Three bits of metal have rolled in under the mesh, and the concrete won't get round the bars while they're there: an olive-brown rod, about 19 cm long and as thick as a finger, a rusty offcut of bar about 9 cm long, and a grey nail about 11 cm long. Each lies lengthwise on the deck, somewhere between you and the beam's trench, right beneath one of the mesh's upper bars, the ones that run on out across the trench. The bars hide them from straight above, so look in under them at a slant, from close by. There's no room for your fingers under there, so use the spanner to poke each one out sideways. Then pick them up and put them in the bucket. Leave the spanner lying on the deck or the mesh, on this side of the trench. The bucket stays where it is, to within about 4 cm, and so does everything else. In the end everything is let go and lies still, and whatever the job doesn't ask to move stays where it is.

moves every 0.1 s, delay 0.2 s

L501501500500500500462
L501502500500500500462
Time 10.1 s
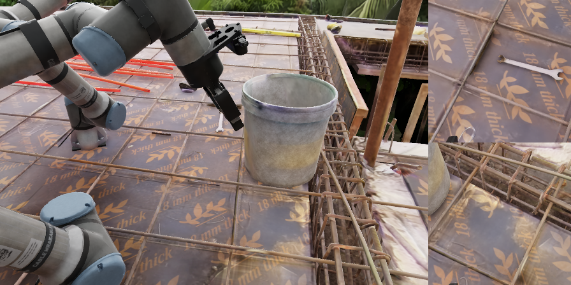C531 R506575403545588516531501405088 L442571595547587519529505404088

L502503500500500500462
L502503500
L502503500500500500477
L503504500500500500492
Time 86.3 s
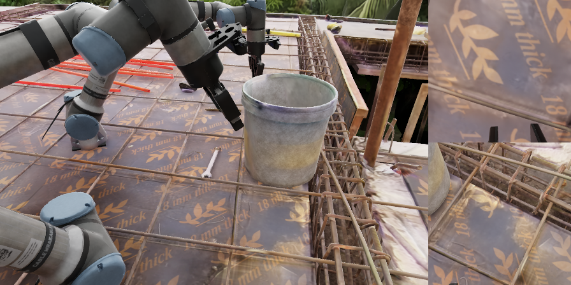C531 R506575403545588516531501405088 L537627592505600502518501402028

L452577573500514504500
L445577569499514504500
L440578567499514504500
L439574561499514503500
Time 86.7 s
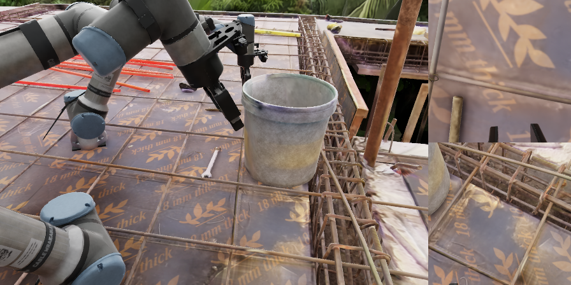C531 R506575403545588516531501405088 L528643608503600501507501400028

L444563550499512503500
L456548536499509502500
L471532522499506502500
L483520512500503501500
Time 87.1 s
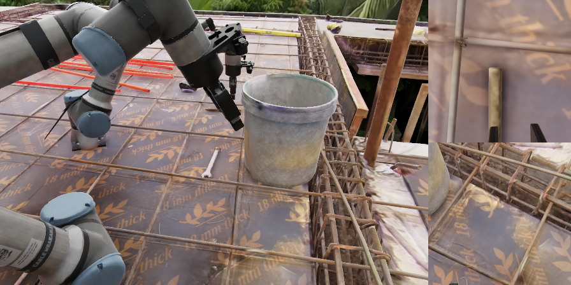C531 R506575403545588516531501405088 L514659622501600500496500400028

L491512506
L495507502
L497505501
L498504500
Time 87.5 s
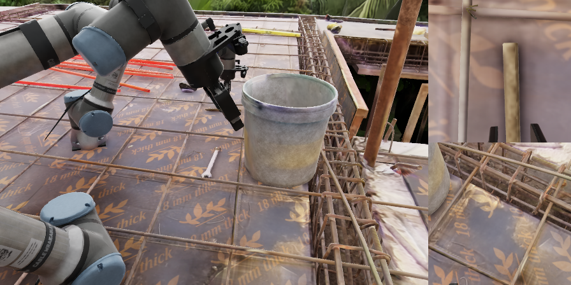C531 R506575403545588516531501405088 L510663625500600500494500400028

L499503500
L500502500
hold
hold
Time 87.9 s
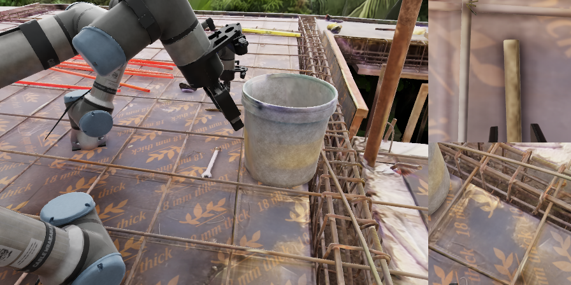C531 R506575403545588516531501405088 L509664625500600500493500400028

hold
hold
hold
hold
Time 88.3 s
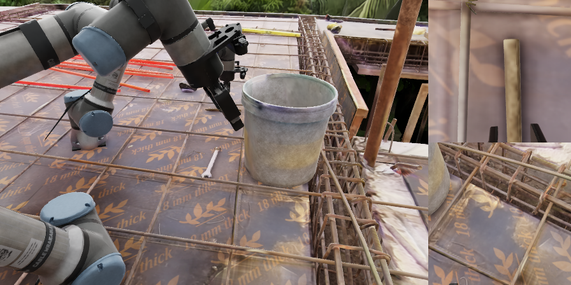C531 R506575403545588516531501405088 L509664625500600500494500400028

L499504499500500500507
L497509499500500500507
L496514498500500500507
L494518498500500500507
L494520498
L493521498
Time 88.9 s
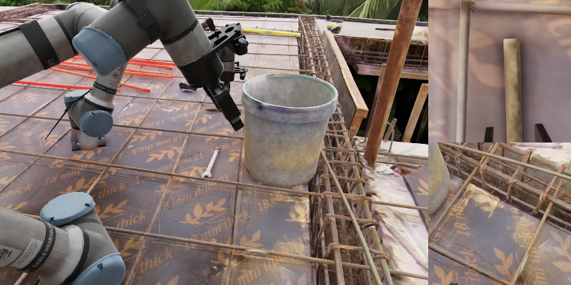C531 R506575403545588516531501405088 L509667625500600500494500400036

L494523499
L496523499
L497521499
L498518500
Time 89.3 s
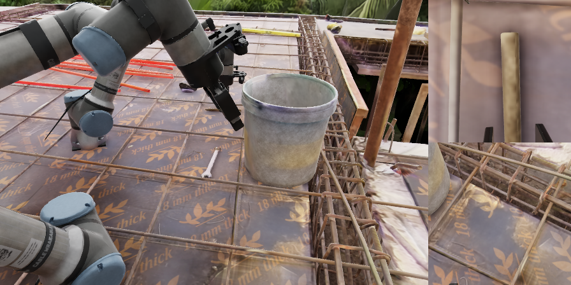C531 R506575403545588516531501405088 L508672624500600500494500400036

L499514500
L499510500
L499507500
L499504500
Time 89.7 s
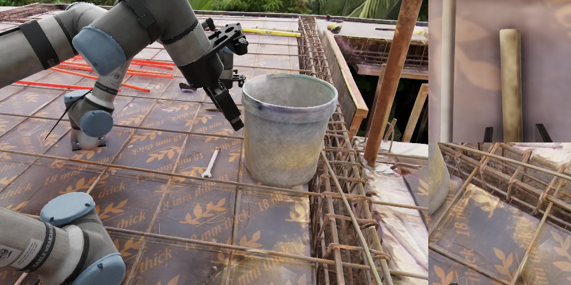C531 R506575403545588516531501405088 L507675624500600500494500400036

L499503500500499500464
L499502500500499500464
L499501500500499500464
hold
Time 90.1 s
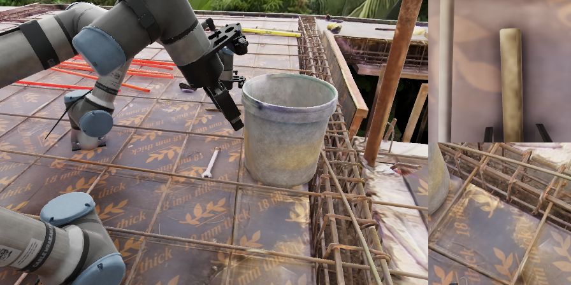C531 R506575403545588516531501405088 L507676624500600500494500400028

L499500500500500500479
L499500500499500500485
L499494500499500500485
L499488500499500500485
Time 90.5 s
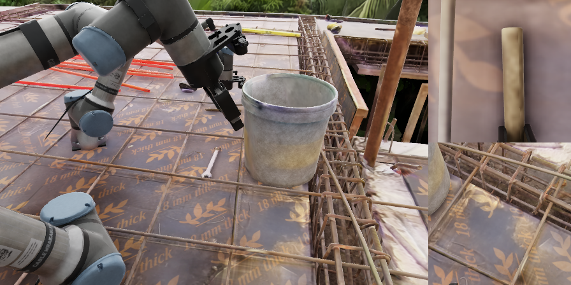C531 R506575403545588516531501405088 L507676624500600500495500400015

L499483500
L501477500
L502473501
L502472501
L502471501
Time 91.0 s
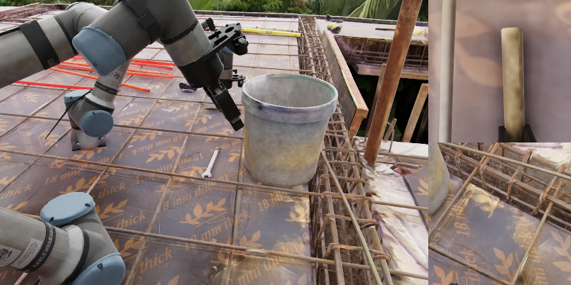C531 R506575403545588516531501405088 L507673624500600499495499400015

L502471501
L502477500
L501483500
L501488500
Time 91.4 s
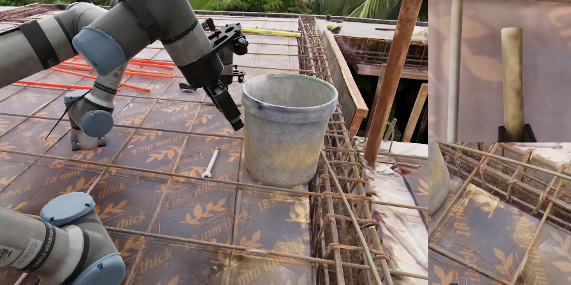C531 R506575403545588516531501405088 L507667624500600499495499400015

L501492500
L502493500
L502494501
L502495501
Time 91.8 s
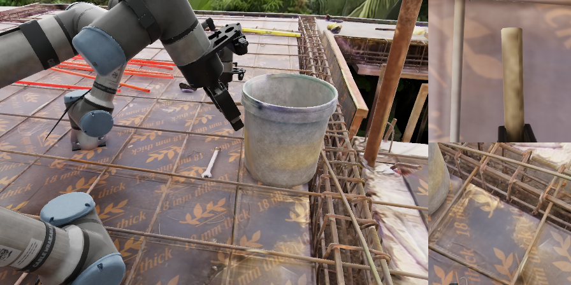C531 R506575403545588516531501405088 L507665624500600499495499400015

L501497500
hold
hold
hold
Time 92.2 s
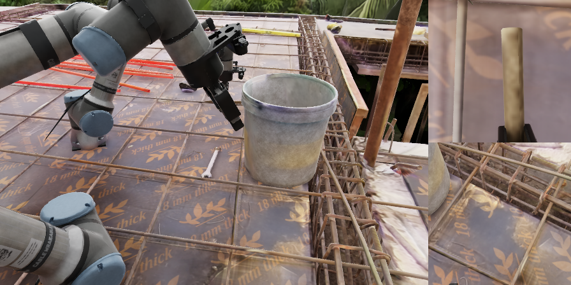C531 R506575403545588516531501405088 L507664624500600499495499400015

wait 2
L505497497
L519485489501498499490
L539467476502496498490
L562444457502494496490
L581421435502492495490
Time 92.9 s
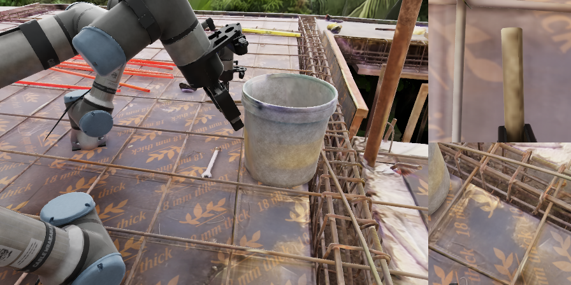C531 R506575403545588516531501405088 L510662623501600500495500400015

L567433443501493495490
L575417422501491494490
L554438439500493495490
L561419416500492494490
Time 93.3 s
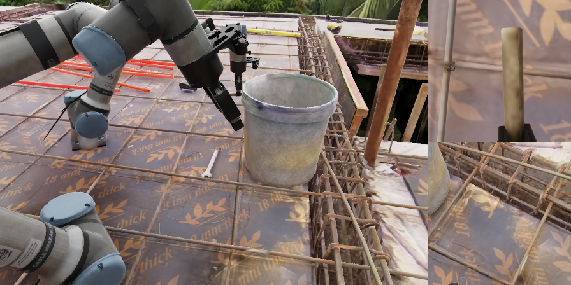C531 R506575403545588516531501405088 L527645610505600502501502400015

L544438434500494496490
L550416407499492494490
L536435427499494495490
L538415400498492494490
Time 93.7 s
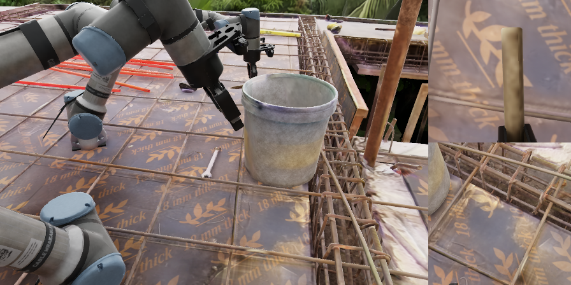C531 R506575403545588516531501405088 L541627592510600503507502400015

L526435422498494495490
L524417398497492494490
L516437421498494496490
L511423401497492495490
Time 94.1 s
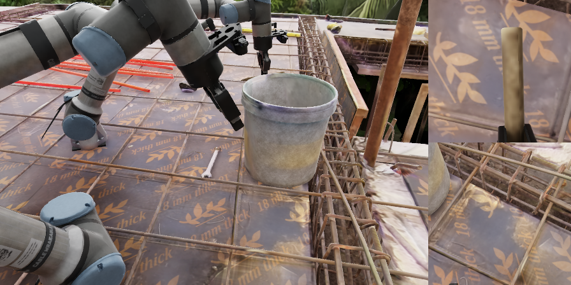C531 R506575403545588516531501405088 L549608571514599502513500401015

L504415390496492494490
L500432411497493495490
L494431409496493495490
L490440419496494496490
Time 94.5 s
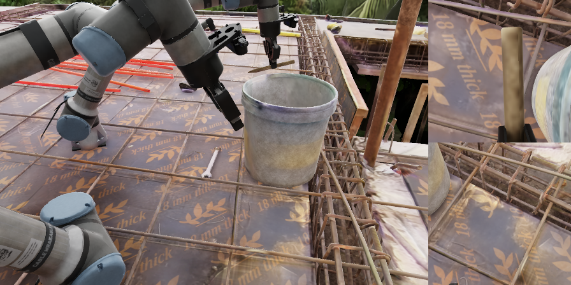C531 R506575403545588516531501405088 L552589547519598501519497402015

L490451433497495497490
L492467453497497498490
L495481471
L497491485
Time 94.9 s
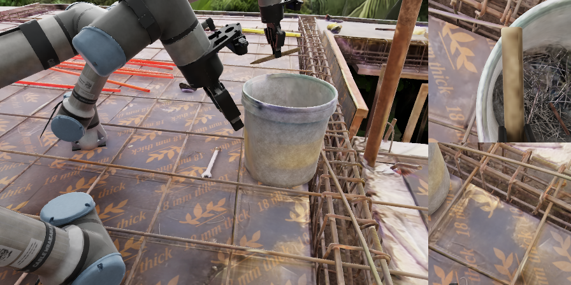C531 R506575403545588516531501405088 L550575529523597499523494403015

L499497493
L500500497
hold
hold
